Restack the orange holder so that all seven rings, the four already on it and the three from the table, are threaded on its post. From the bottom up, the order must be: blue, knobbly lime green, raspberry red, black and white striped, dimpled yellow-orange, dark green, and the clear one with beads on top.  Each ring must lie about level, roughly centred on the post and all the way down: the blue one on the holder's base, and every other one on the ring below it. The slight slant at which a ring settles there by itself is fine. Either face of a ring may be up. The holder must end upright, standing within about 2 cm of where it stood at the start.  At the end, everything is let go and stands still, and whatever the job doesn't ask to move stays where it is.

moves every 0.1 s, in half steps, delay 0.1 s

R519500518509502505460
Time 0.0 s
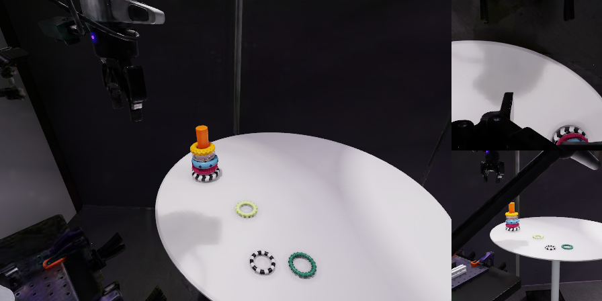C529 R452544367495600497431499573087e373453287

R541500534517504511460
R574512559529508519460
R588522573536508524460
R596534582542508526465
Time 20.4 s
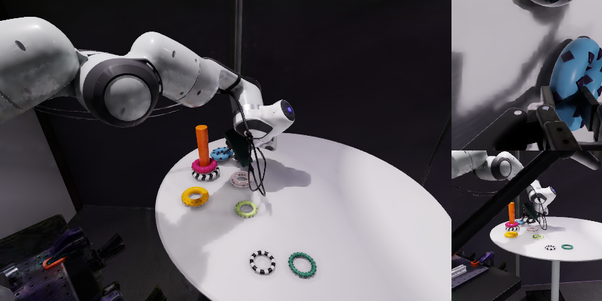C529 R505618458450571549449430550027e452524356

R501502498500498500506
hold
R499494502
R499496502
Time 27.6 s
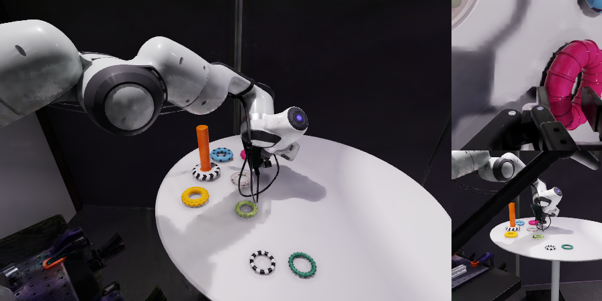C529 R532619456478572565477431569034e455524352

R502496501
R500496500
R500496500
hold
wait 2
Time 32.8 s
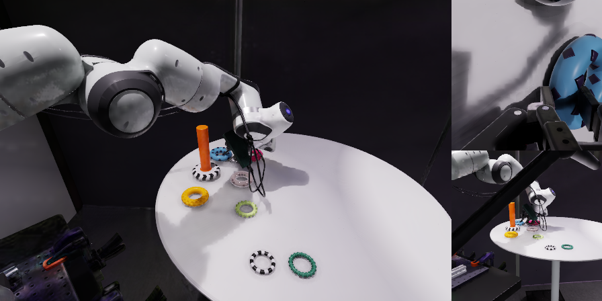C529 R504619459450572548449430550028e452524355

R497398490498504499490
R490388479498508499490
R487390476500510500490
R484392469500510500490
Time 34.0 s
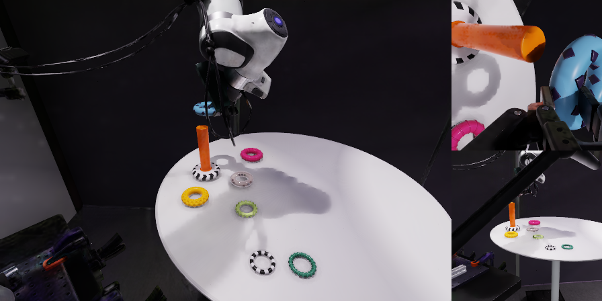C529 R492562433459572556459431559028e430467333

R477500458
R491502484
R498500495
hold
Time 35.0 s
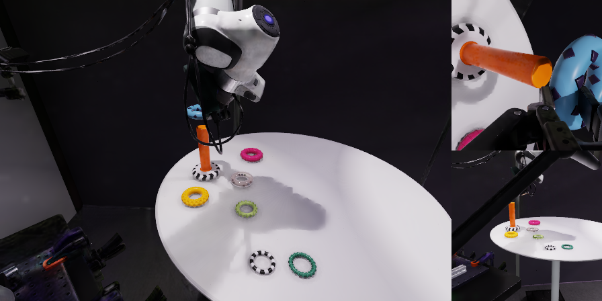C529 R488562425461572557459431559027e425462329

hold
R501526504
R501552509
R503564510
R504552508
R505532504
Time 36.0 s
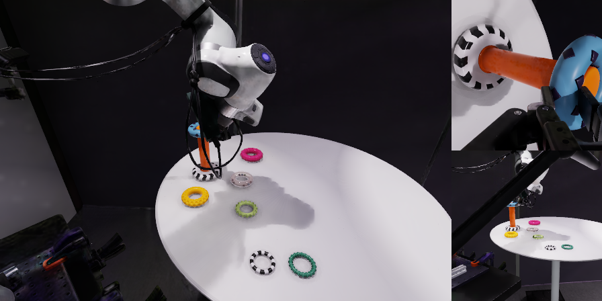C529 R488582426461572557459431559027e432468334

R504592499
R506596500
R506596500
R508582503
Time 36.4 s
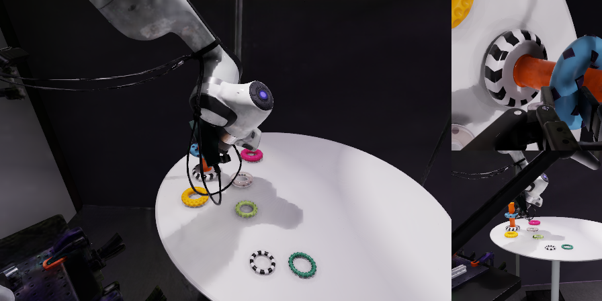C529 R489599426461572557459431560027e438475338

R506570502
R505544504
R503528503
R504510501500500500514
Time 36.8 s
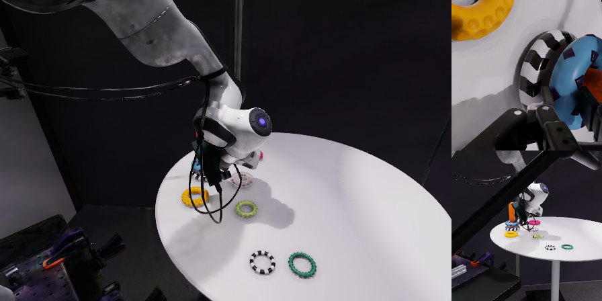C529 R489612426461572557459431559027e443482341

R505504498500500500505
R505500498500500500505
hold
hold
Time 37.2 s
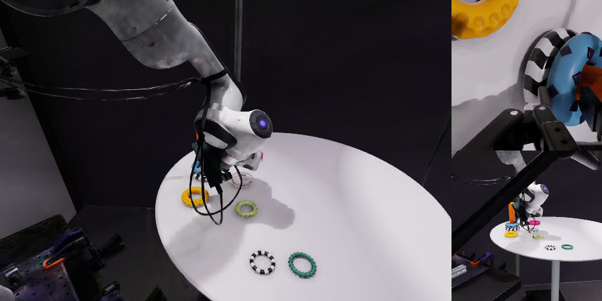C529 R490613425461572557459431560032e444483341

hold
R511480487
R521462472
R543444441489514517500
R554444422479526533500
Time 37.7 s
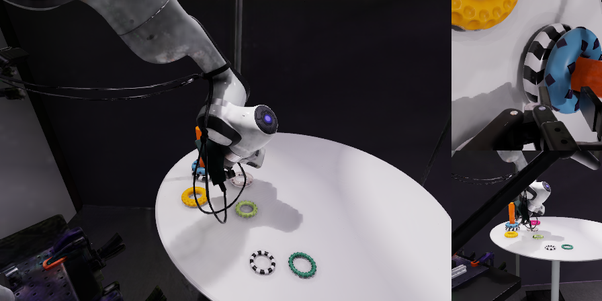C529 R493608422461572557462431561032e443481339

R567458411471534545540
R571468415464542551540
R570486419459544553540
R569492421459542553536
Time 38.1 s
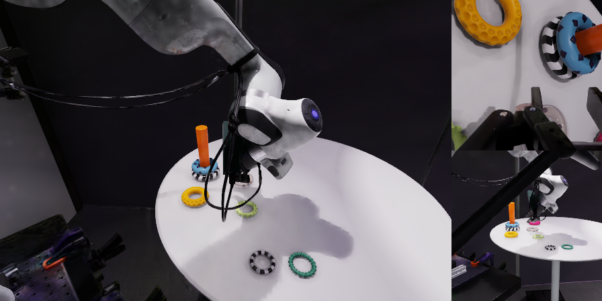C529 R507599403453570553505442581049e448482334

R566504424458542551527
R568514425456542550518
R554542439458536546509
R546564449461532543500
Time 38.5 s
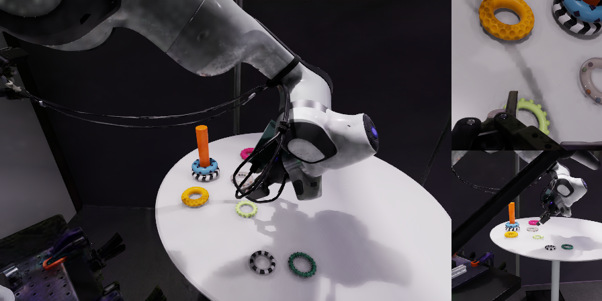C529 R521602385442566548552484584081e458497331

R521568478476520525500
R504550499492508510500
R495516509
R501504504
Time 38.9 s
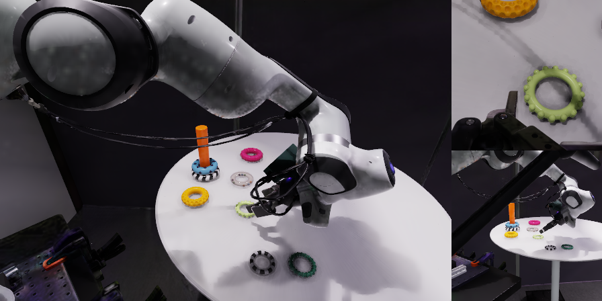C529 R523613383439564547561500580081e464509330

hold
hold
hold
hold
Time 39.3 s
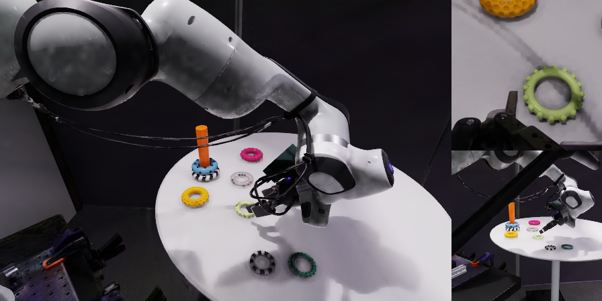C529 R524613383439564547561500579081e464509331

R486512510
R470524519498498499500
R462540522
R466542522
R484532509
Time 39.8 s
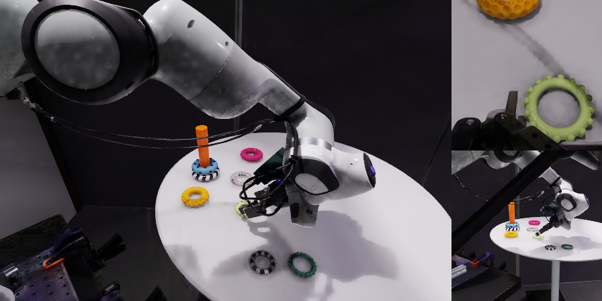C529 R518619387438564545560501580081e463509333

R496526501
R503512499
R502504501
R501500503501500498460
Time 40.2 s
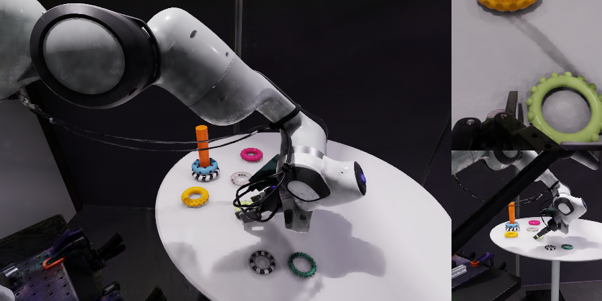C529 R516623387439564546560501580081e463510334

R500500500500500500460
R500500500500500500460
R500500500500500500460
R500502500500500500460
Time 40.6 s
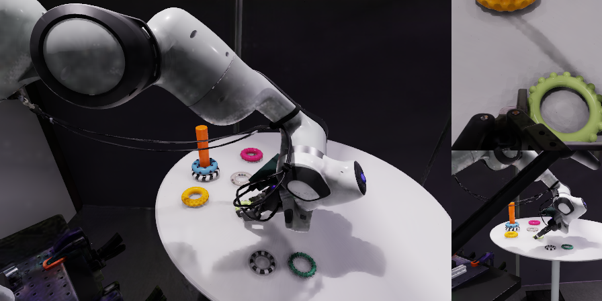C529 R517623387439564546560501580066e463510334

R500502500500500500460
R500474500500500500460
R498446499
R483408517500498500490
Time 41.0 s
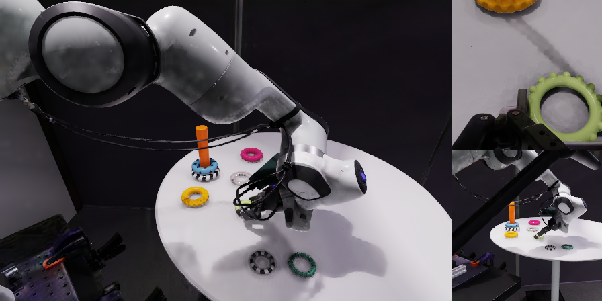C529 R517620388439564546560500580066e462508334

R470394536500494500490
R453400559498492499490
R446406567498492499490
R444408567498492499490
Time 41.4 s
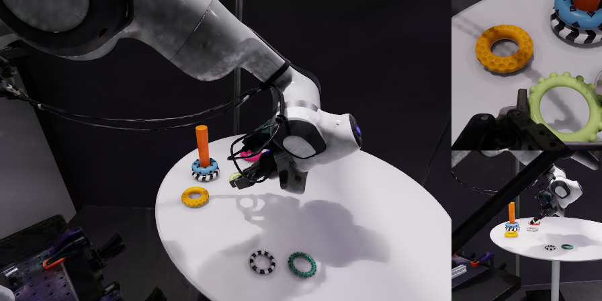C529 R510599397437564543557500582066e455495336

R446406565498490499490
R445408569499490502490
R442412572499490502490
R440422576500490500490
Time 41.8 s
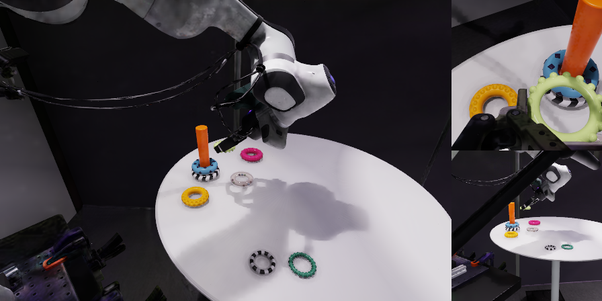C529 R498580412434564539550500586066e446484339

R439424580498490499490
R437456585499492502490
R437486585499492502490
R456520561
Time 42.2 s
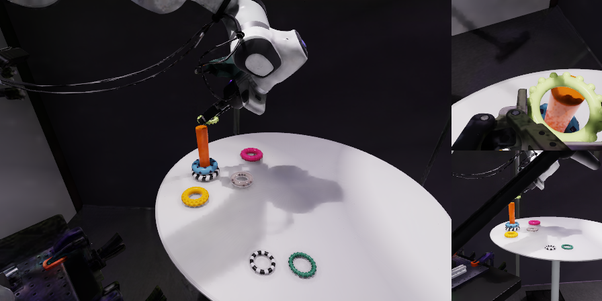C529 R485567429431564533544500590066e440480343

R478534537
R498520510
R501504503
R501494503
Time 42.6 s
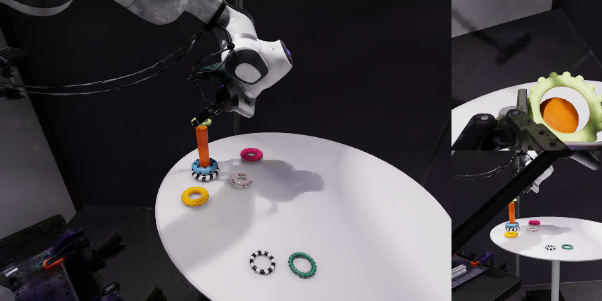C529 R480572436431564532543501590066e439483347

R499496502
hold
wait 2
R497512497
R495528492
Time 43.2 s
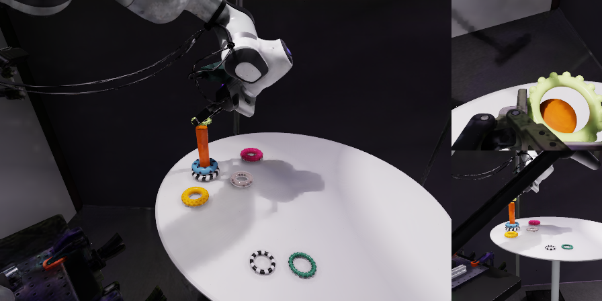C529 R480572436431564533543501590066e439483347

R496538494
R500536500
R503542503
R504554501
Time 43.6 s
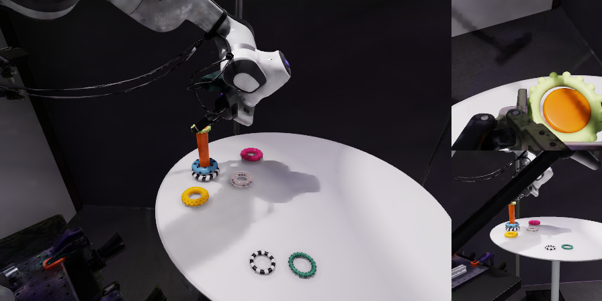C529 R479579435430564533543501590066e440484348

R504574501
R503584503
R505586504
R506584502
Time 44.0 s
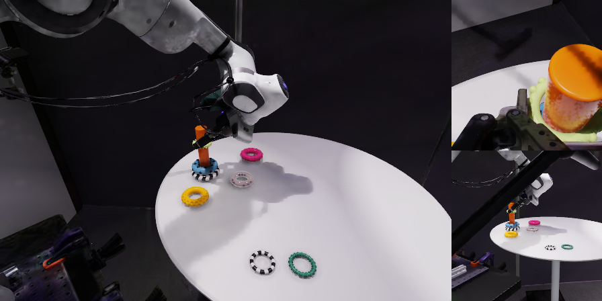C529 R480594435430564533543501590066e443491350

R506566502
R504552501
R503532503
R503524503
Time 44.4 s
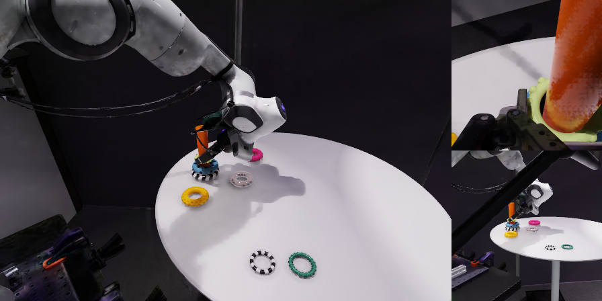C529 R480607434430564533543501590066e446498353

R501510503501500498514
R502502501501500498509
R502498501500500500509
hold
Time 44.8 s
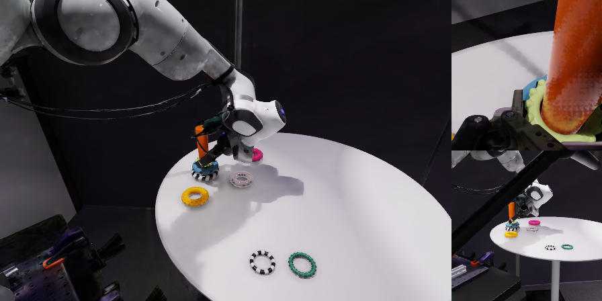C529 R481609435431564533543501590074e447500353

hold
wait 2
R518482492
R536464483
R573450486516494485500
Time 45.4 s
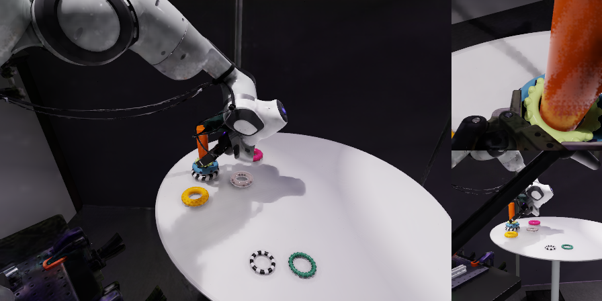C529 R483608434431564533543501590075e447500353

R596452499533488469500
R613478518546482451460
R619498531551478442460
R624512535551478438462
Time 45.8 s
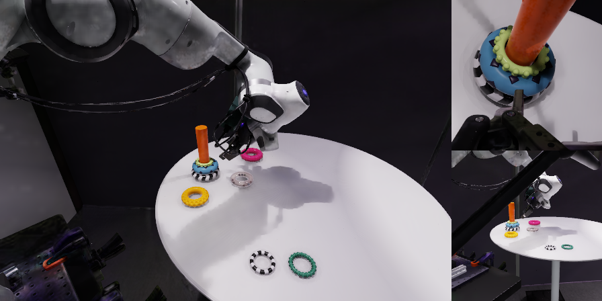C529 R504600435446571544528466590067e450499349

R624514535549476437472
R617518534542476439481
R607526535537478441491
R563536532523488461500
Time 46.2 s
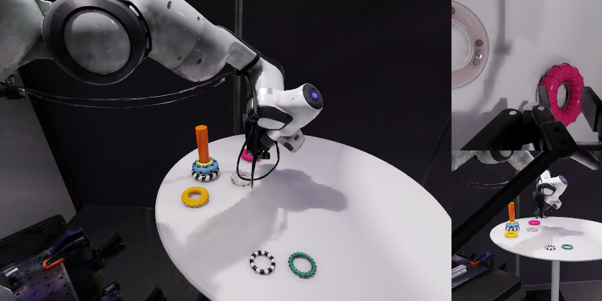C529 R530603442470574561488434574033e454506347

R528540523513496483500
R504522512504498495500
R504502506
R502492501
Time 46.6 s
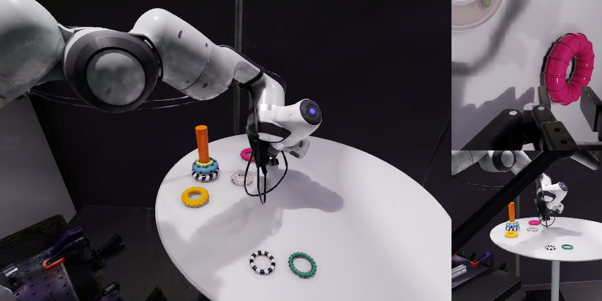C529 R536609446477572566477430568033e456514348

hold
hold
hold
R494520515
R490538533498500499500
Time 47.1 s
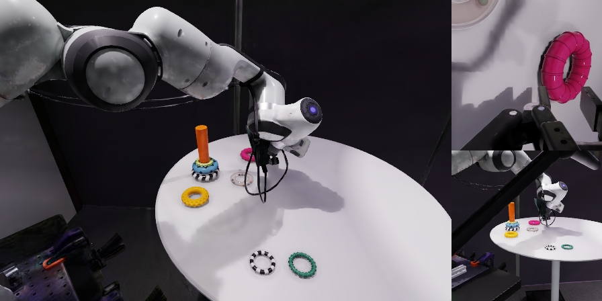C529 R536609446477572566477430568033e456514348

R488548545
R493542542
R497526526
R500518517
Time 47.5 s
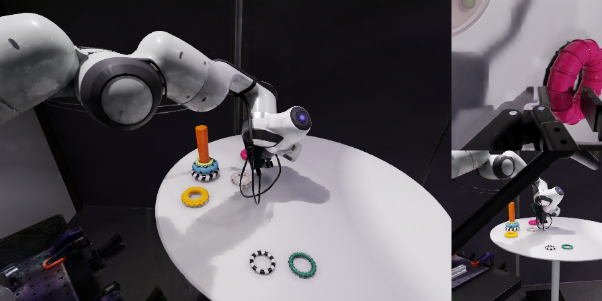C529 R533618454477572565477431568033e455523352

R498512512
R498508510
R500506506
R499508504
